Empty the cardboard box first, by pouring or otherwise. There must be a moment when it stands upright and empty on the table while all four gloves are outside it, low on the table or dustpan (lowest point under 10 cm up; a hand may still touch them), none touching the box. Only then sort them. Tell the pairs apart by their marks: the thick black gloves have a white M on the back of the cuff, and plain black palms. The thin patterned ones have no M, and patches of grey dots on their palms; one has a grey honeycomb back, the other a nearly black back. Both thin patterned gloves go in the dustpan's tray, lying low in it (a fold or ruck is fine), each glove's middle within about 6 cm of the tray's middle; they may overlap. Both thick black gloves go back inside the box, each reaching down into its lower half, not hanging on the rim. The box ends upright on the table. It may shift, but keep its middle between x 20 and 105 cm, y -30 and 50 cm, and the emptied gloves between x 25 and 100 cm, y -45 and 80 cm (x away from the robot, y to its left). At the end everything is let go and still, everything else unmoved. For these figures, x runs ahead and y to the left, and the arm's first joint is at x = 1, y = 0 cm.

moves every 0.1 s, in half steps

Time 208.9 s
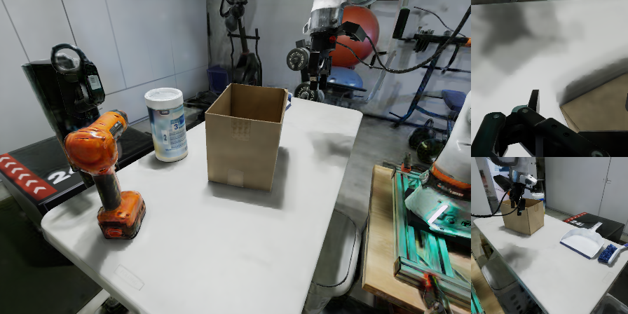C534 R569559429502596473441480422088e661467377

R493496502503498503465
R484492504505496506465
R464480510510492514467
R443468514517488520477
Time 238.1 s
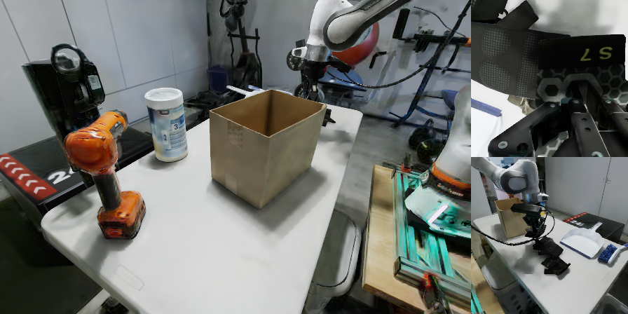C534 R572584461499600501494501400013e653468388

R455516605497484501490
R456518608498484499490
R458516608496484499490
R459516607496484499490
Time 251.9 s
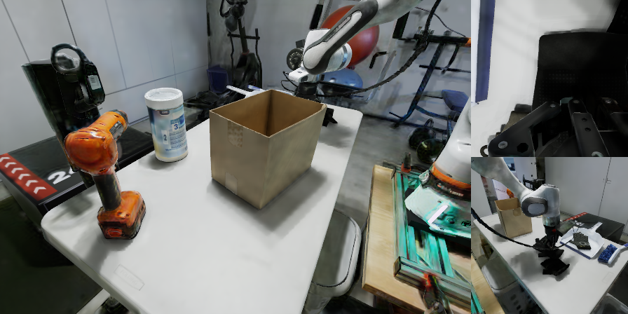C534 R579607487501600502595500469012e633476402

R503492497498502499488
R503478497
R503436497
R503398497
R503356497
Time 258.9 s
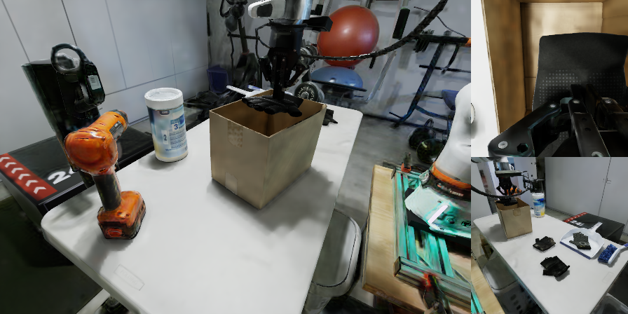C534 R531554395502600503574501432012e648468376

R482590484492502504490
R484594483494502505490
R486600483494502505490
R488602484495502503490
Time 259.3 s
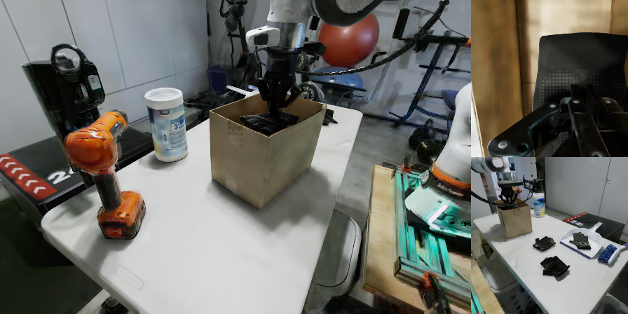C534 R531566395501600502573501432012e645468377

R488604484
R486576485
R485576487
R485580489
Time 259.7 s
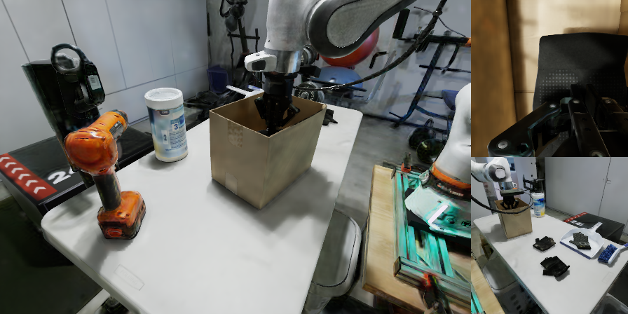C534 R531579394502600501573500432012e641469378

R485588489
R486574490
R486568491
R486558491
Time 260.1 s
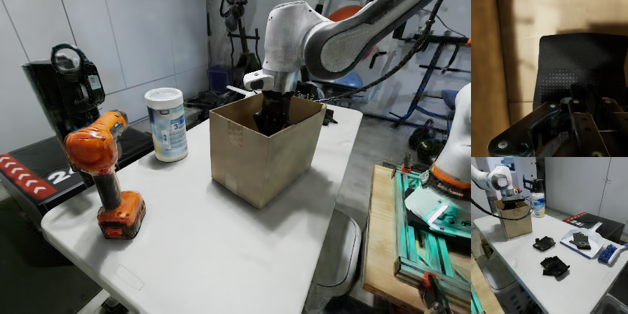C534 R531591394501600500573499432012e636471380

R487552494
R487548494
R487542494
R487532494
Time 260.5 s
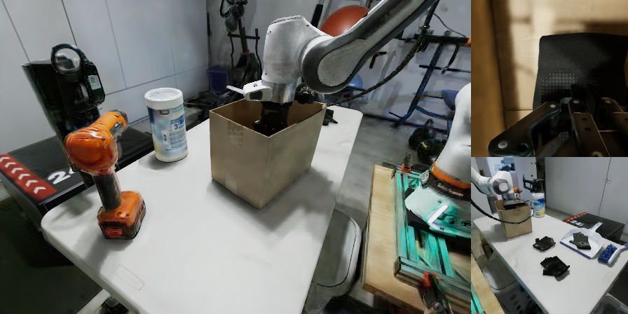C534 R531597394501600500573499432012e633472381

R487528494
R487526494
R487526494
R487528494
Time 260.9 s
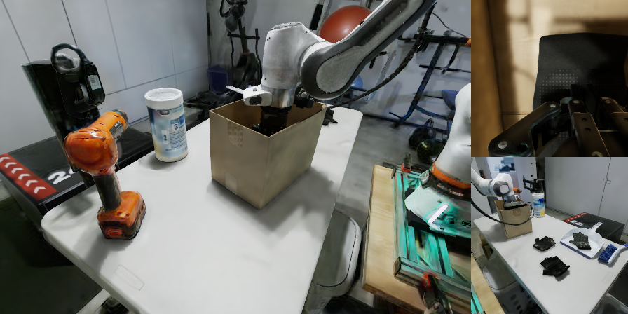C534 R531599394501600500573499432012e631472381

R487522494
R489516495
R489510495
R489508495
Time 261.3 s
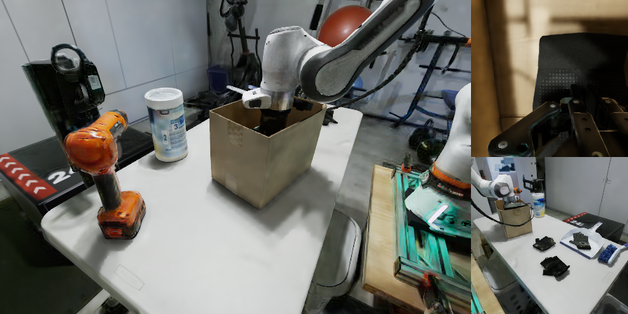C534 R531601394501600500573499432012e630473381

R489508495
R489508495499500504523
R491508495499500502523
R493506496499500502522
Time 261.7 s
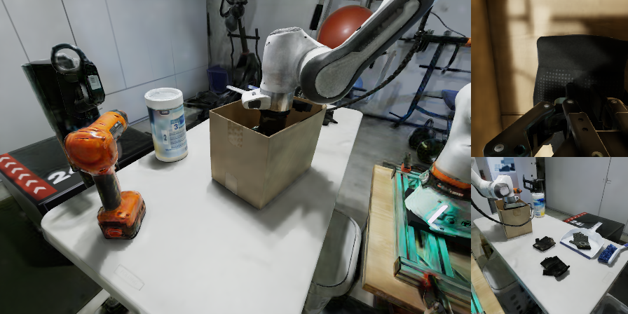C534 R530602393500600500573500432026e630473382

R497504497500500500514
R498500499500500500505
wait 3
R499486502
R499474502
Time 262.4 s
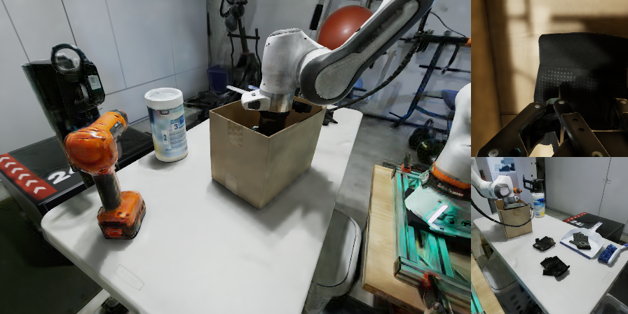C534 R529602393500600500573500432035e630473381

R499440502
R502406501
R506368500
R509342499
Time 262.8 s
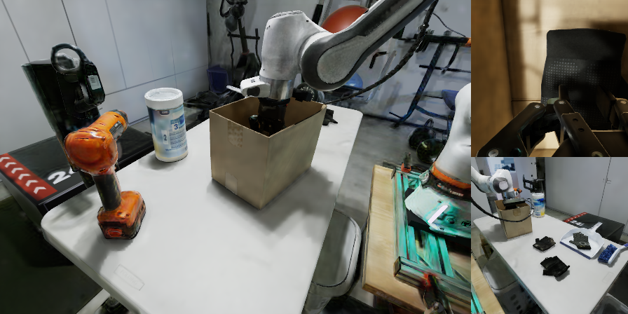C534 R528591394499600501573502432035e634471380

R512330495
R513328491
R515334492494500498500
R516342495492500498500
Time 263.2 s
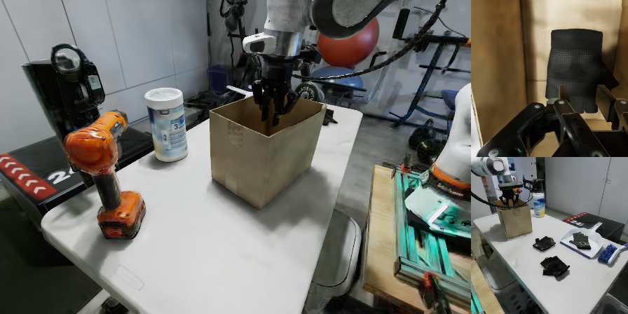C534 R528567395498600504572504431035e644469377

R525368514490508497512
R535390536490514497512
R544428562490524497510
R550458574490528497500
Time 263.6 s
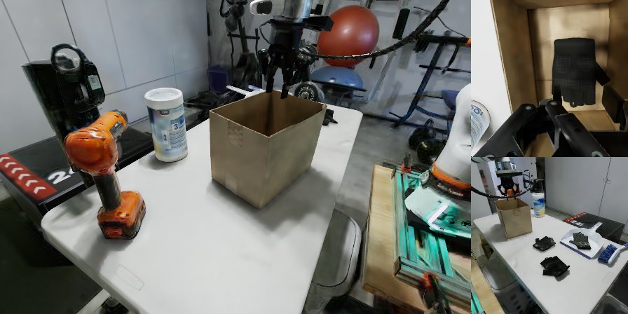C534 R532551401498600504567504426048e650468376

R552476575490530497500
R555486572490532497500
R558492570490534497500
R560494569490534497500
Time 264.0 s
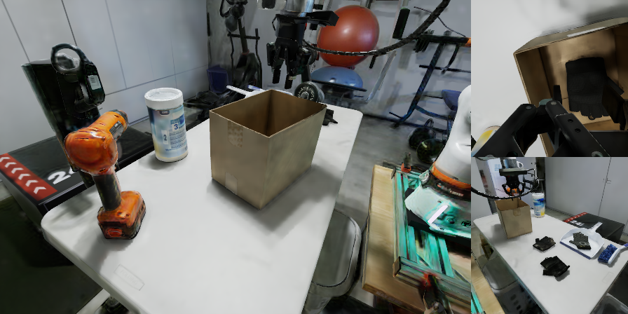C534 R537550415499600503554503416048e652467377

R552496548492524500500
R552498548492524500500
R556500551492528500500
R558504562494532500500
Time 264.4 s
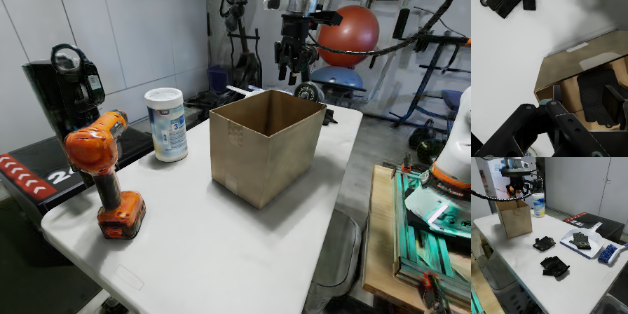C534 R543550425500600503541502409048e653467378

R547502544494524500500
R547514546494524500500
R544526547496528501500
R546536554496530501500
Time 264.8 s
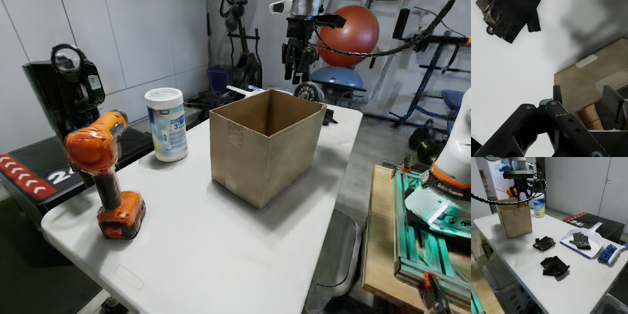C534 R549552434501600501528501404048e654467378

R545550558497532503500
R541562557497532503500
R537572555497532501500
R528556538497524501500
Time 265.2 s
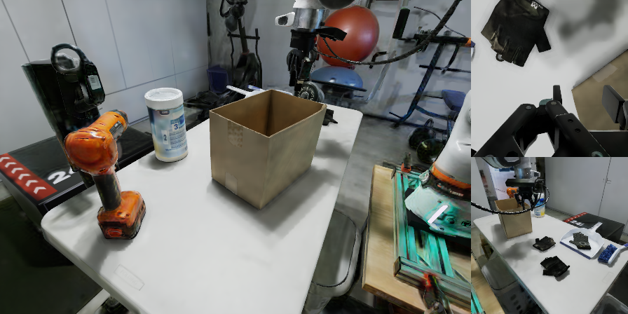C534 R554561443500600501512501401048e653467380

R526558539497524501500
R526560544497526501500
R530568551497530501500
R527554542497524501500
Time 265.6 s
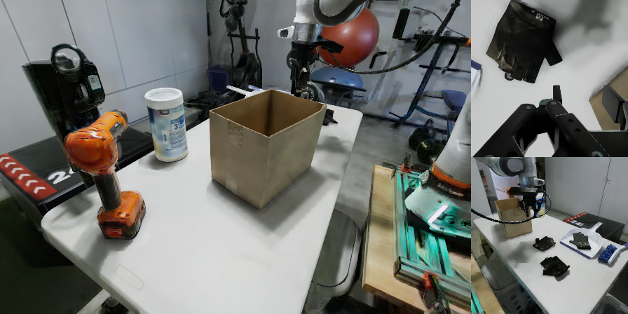C534 R557570449500600500499500400048e651468382

R526558544497524501500
R526560546499528502500
R530568551499532502500
R527556542497524501500
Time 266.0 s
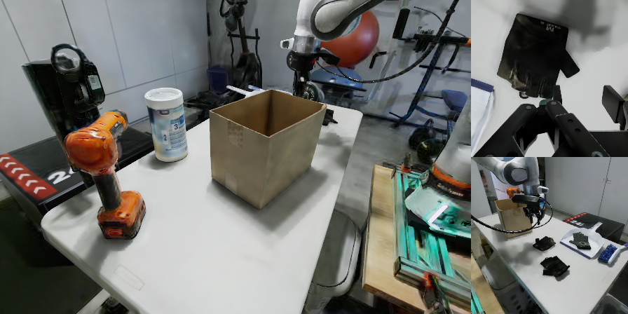C534 R561579456500600501485501401048e648468385

R527560540498522499500
R525566541497524501500
R523570541497524501500
R521558534497520501500
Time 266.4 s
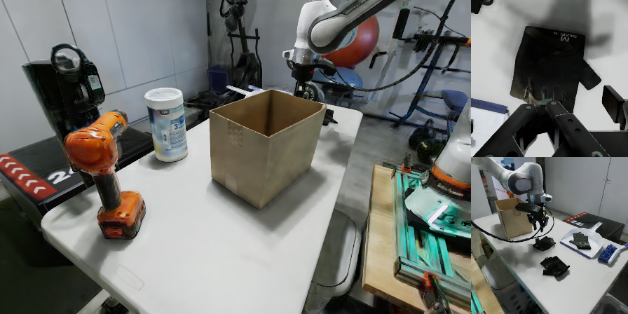C534 R564588462501600501474501403048e644470389

R515554526497516501500
R511548518497512501500
R509544513497510503500
R509538511497510503500
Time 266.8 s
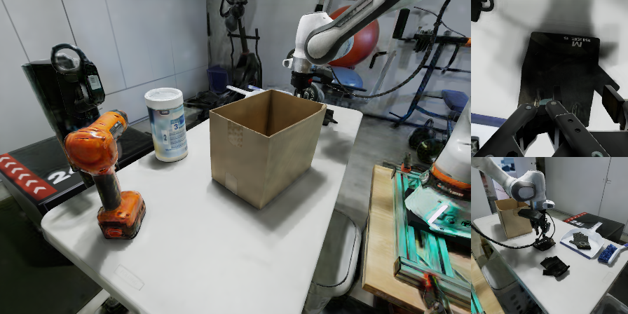C534 R565595465501600501469501405048e640471393

R510532509497508503500
R508526507497508503500
R507522504497506503500
R506520502497506503500
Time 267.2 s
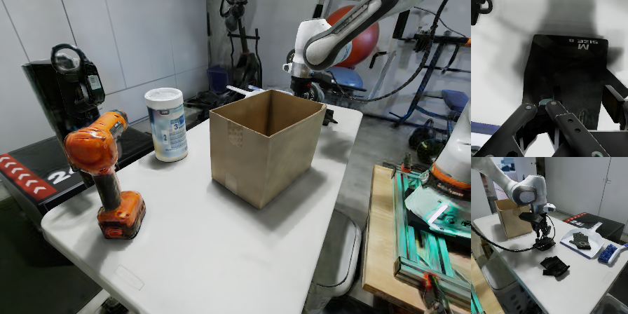C534 R566599466501600501467502406048e638472394

R506520502497504503500
R506522500497504503500
R506518500497504503500
R506512500495504503500
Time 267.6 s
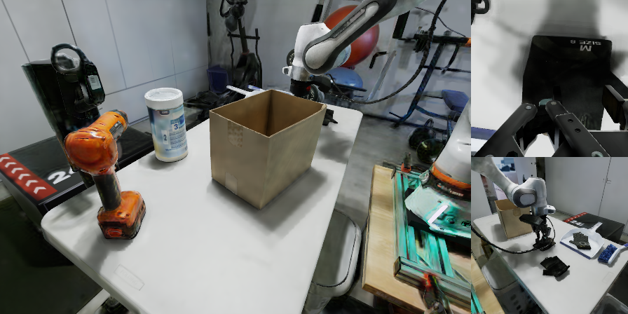C534 R566602466502600502467502406048e637472395

R504506499495502503500
R504502499496502505500
R504500501496502505500
R504500501496502505500
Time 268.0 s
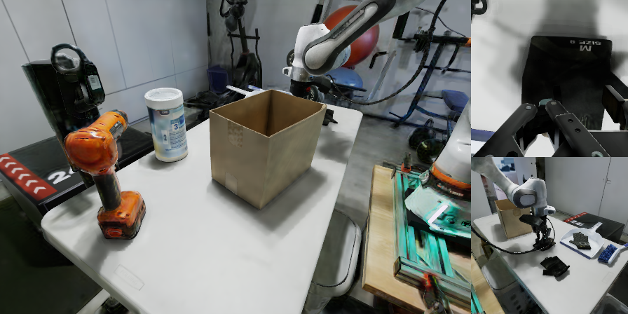C534 R566602466501600501466501406048e637473395

R506500500
R506500500
R504500499
hold
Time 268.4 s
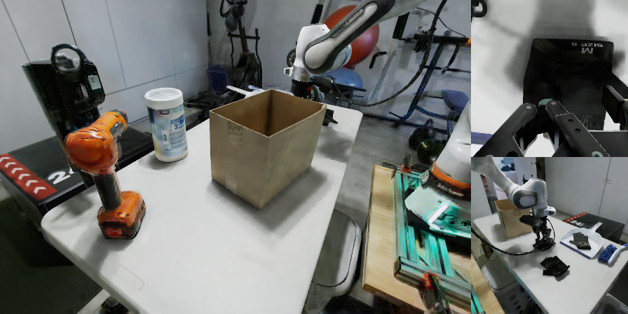C534 R567603466500600500465500406048e637473396

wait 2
R501496498
R501496498
R501496498
hold
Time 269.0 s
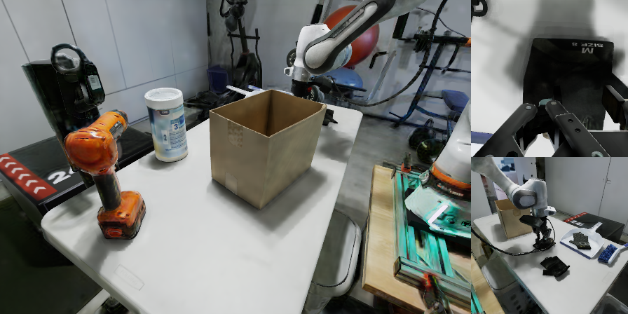C534 R567602466499600500466500406048e637472395

hold
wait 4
R501504503
R504508508
R505510510
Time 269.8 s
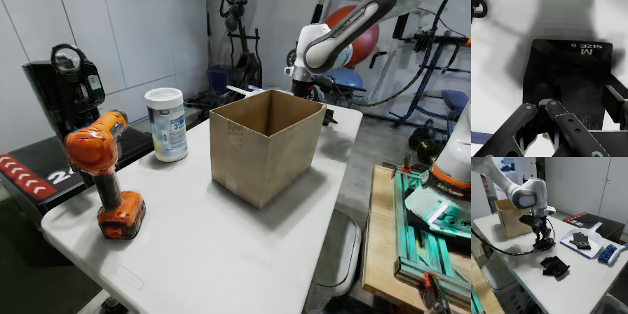C534 R567602466499600500466500406048e638472395

R506512514
R507516519
R505516518
R502520515
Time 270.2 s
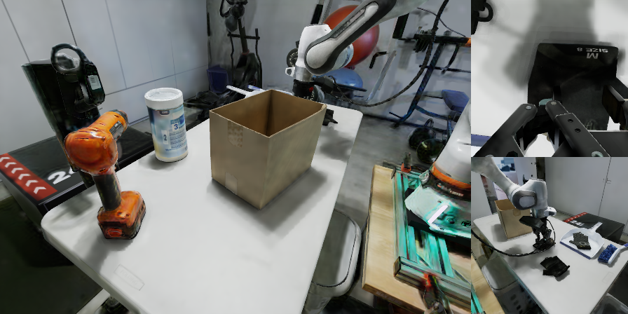C534 R568603467499600500466500406048e638472396

R498522512
R495526509
R495528509
R495528509
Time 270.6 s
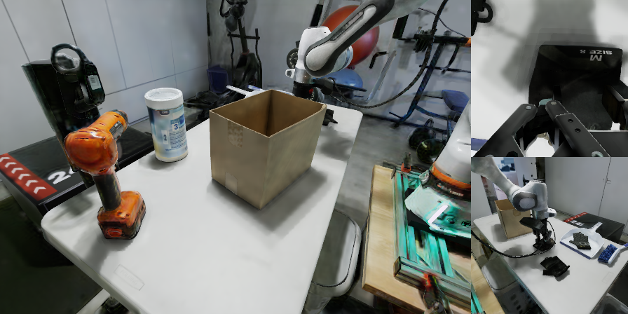C534 R569605467499600500466500406048e637473396

R495528509
R495526509
R495526509
R495526509
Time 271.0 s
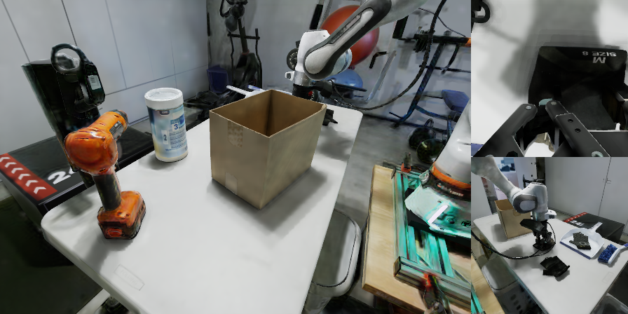C534 R569607467499600500466500406048e636473397

R495528509
R496528507
R496530507
R496532507
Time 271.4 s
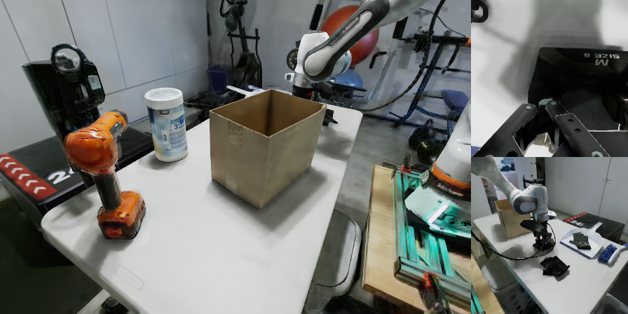C534 R569608468499600500466500406048e635474398

R496534507
R496536507
R496538507
R500500500
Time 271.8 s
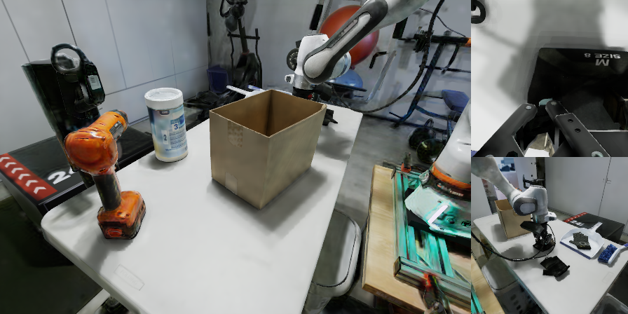C534 R569610468499600500466500406048e634474398

R500500500
hold
R503506499
R503510499499500497460
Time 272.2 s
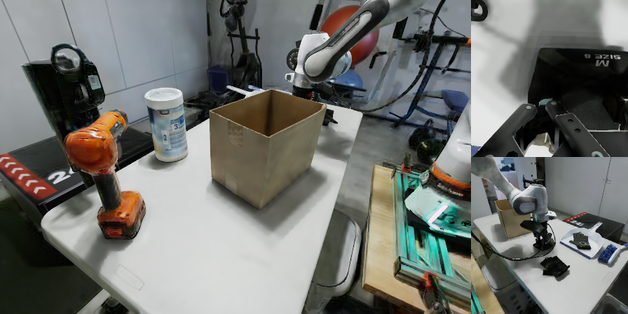C534 R568608468498600501466500406046e635474398

R503512499499500497460
R503512499499500497460
R502510501499500497465
R499508502500500500474
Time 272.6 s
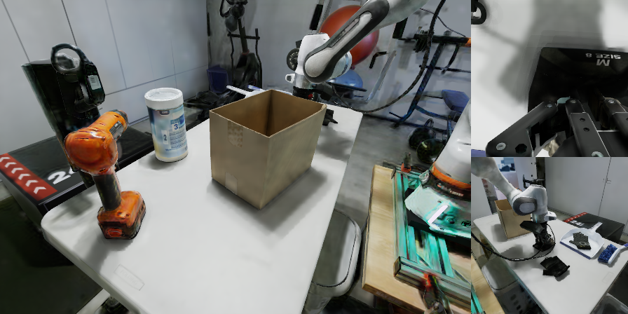C534 R569609467499600500466500406015e635474398

R499506502500500500483
R497506501500500500487
R497506501500500500487
R497492501500500500487
R497478501
R497438501
R497398501
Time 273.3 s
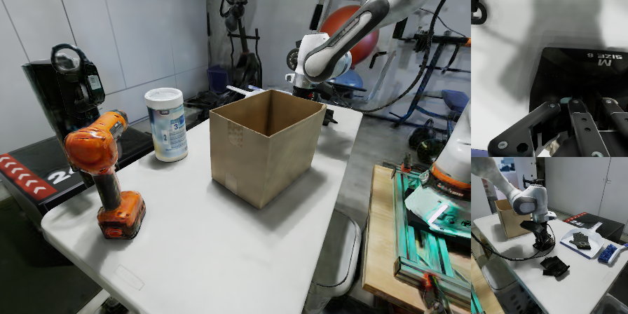C534 R569608467499600500466499406013e636473397

R499354502
R502324501
R506354502
R510374501
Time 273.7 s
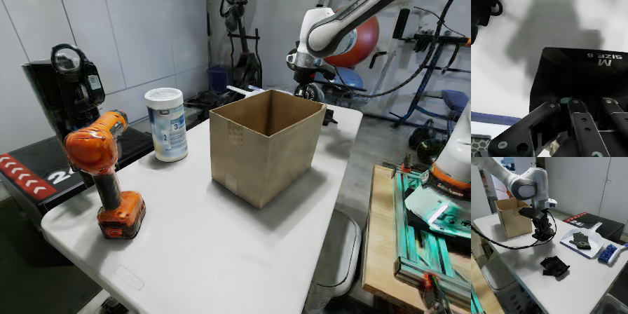C534 R567590467497600499467498406013e643470392

R514396502
R513426504
R511446505503504497490
R511462505503504497490
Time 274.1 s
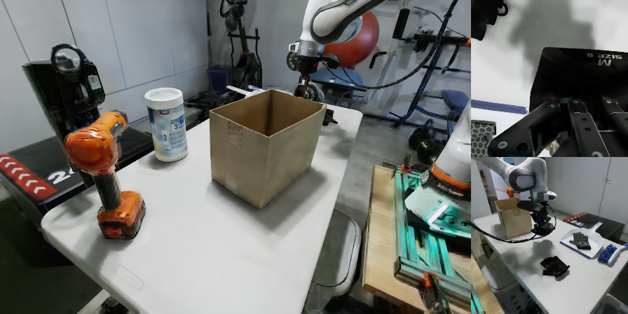C534 R567582467497600499467498405013e646469389

R511470505504504495490
R511472505504504495490
R511472505503504497490
R507474504
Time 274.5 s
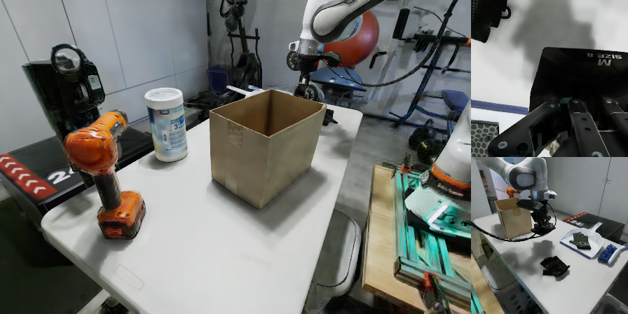C534 R568580467499600499467499406013e647469389

R506480502
R506488502
R504496501
R500502500
